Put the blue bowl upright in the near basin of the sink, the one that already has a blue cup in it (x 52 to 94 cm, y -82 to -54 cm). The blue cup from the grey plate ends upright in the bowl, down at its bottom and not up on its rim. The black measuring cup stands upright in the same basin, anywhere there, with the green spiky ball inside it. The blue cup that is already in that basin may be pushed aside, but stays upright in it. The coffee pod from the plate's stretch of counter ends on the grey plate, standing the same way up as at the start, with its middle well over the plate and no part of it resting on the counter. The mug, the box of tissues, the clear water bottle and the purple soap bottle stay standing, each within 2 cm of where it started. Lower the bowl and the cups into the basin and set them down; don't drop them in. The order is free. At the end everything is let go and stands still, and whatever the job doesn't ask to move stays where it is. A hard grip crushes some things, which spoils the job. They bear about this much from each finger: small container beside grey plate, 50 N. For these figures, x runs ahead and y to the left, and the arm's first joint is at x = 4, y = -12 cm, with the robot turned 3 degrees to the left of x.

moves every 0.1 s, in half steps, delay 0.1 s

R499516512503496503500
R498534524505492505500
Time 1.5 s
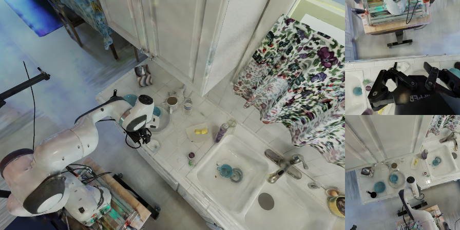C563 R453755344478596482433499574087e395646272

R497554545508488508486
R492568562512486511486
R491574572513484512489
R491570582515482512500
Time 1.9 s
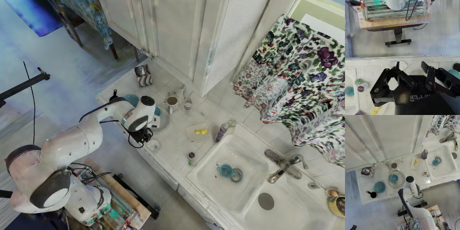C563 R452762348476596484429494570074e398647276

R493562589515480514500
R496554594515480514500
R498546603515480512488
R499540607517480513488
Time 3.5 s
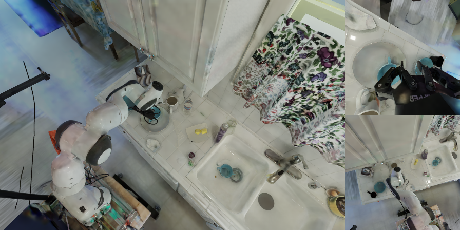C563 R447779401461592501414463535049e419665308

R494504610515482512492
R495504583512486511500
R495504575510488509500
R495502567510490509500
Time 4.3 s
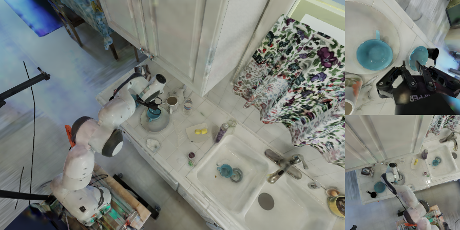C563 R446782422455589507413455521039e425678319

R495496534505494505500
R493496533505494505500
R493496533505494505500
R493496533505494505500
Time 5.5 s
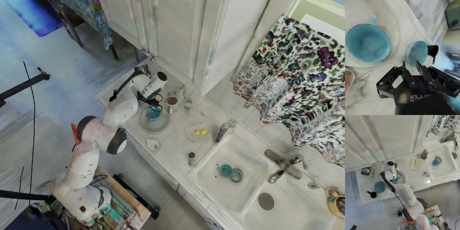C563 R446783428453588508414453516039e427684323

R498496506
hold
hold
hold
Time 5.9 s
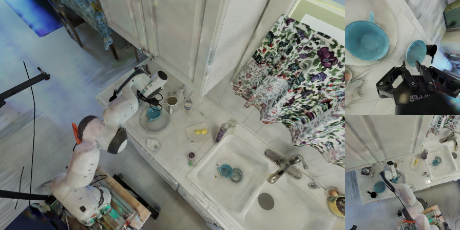C563 R445782429452587508414452515039e427684323

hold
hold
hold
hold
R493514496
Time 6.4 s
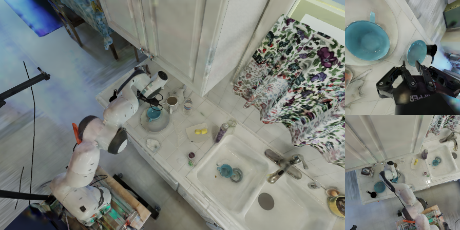C563 R446783429452587508414452516039e427685323

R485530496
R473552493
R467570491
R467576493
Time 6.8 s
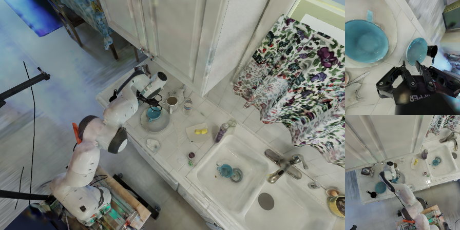C563 R443786429451587506414451515039e426686324

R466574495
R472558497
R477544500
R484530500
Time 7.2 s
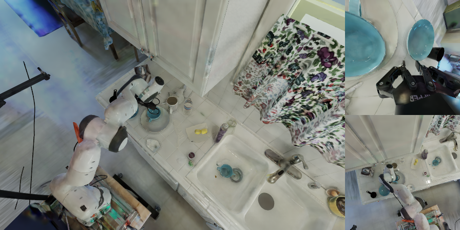C563 R439796428451587506414451515039e426688326

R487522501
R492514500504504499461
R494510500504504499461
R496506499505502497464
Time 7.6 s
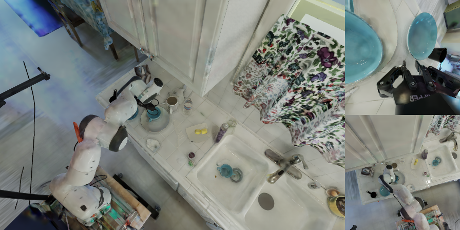C563 R437799428451587506414451516027e426688326

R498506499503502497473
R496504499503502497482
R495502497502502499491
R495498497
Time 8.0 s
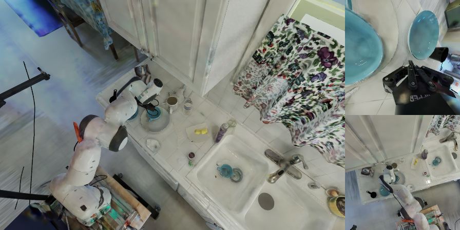C563 R437800429452587507414452516000e426688326

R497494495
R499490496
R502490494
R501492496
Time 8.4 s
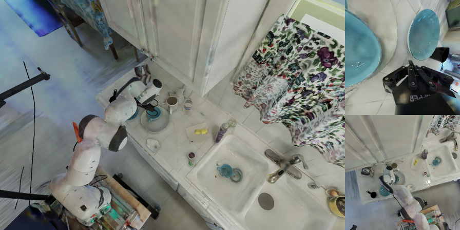C563 R436800429452588508414452516000e425688326

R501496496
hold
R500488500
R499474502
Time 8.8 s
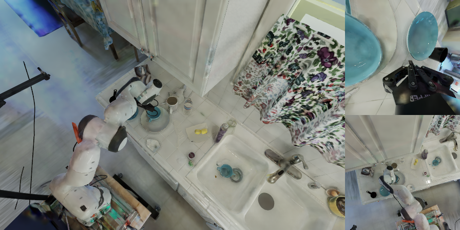C563 R437799428452587508414452516000e425686325

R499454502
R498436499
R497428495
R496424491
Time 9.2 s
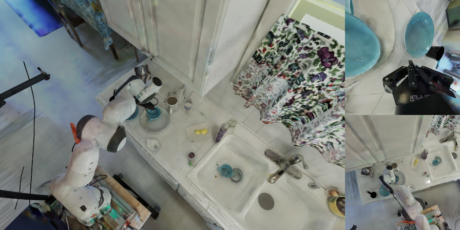C563 R437794429453588510413452514000e425684324

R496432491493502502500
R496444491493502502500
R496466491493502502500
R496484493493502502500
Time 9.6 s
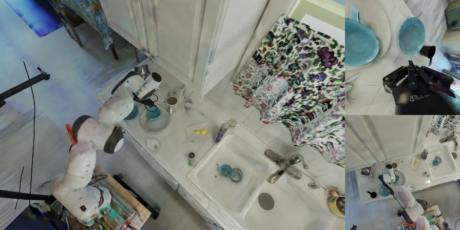C563 R437783429453588510413452513000e423680322

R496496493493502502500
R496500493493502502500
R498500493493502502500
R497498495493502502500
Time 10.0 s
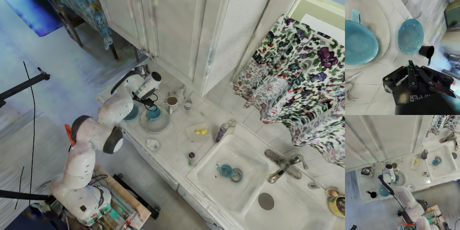C563 R437782429453588509413452514000e423679321

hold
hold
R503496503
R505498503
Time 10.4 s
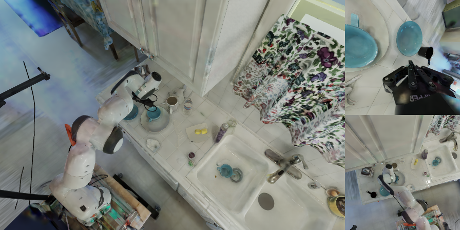C563 R436782428452587508414451516000e423679321

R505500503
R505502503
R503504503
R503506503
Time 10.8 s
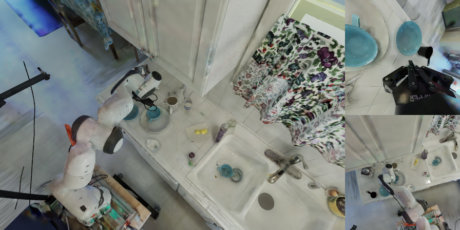C563 R436781428452587508414451516000e423679321

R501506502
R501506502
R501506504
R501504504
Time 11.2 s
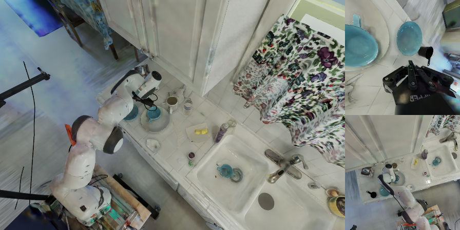C563 R437782428452587507414452516000e423680321

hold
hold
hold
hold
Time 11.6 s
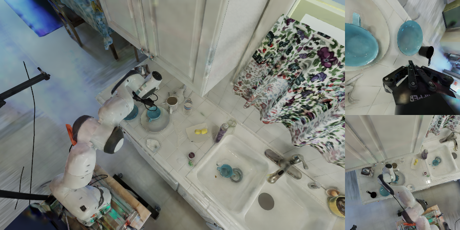C563 R437782428452587508414451516000e424680322

hold
R501500496501490498514
R506500491501482498506
R513500489501468496512
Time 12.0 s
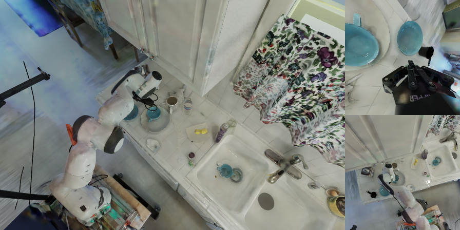C563 R437782428452588506414452515007e424681322

R518500488503460497505
R521502489504454499516
R521504491504454501509
R515504498504464501507
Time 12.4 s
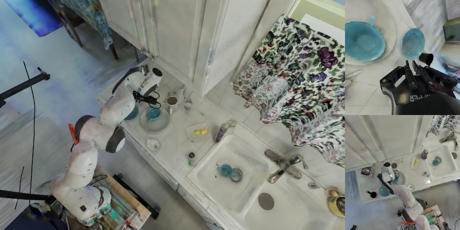C563 R440781424454589495411454497025e425684324

R515504500505466503515
R515504500505464503515
R513502499505466503512
R513502499505468503500
